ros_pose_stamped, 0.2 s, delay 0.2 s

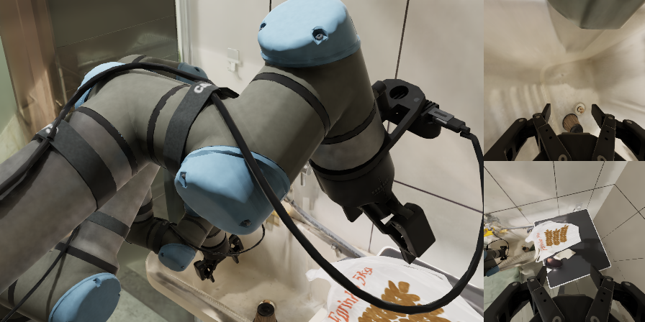R 370 -282 771, 49 1 -87, 1 -100 0, 87. L 529 366 146, 30 16 -94, 95 5 31, 82. Camera -40 -605 1163, 47 72 -51, 84 -54 0
right_pose: {position: {x: 0.3700, y: -0.2820, z: 0.7707}, orientation: {x: -0.968, y: -0.005, z: -0.252, w: 0.002}}
right_gripper: {position: 0.0869}
left_pose: {position: {x: 0.5288, y: 0.3661, z: 0.1460}, orientation: {x: 0.671, y: 0.721, z: 0.164, w: 0.056}}
left_gripper: {position: 0.0822}

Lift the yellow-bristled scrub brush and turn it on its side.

right_gripper: {position: 0.0876}
left_pose: {position: {x: 0.5250, y: 0.3846, z: 0.2541}, orientation: {x: 0.583, y: 0.792, z: 0.176, w: 0.051}}
left_gripper: {position: 0.0821}
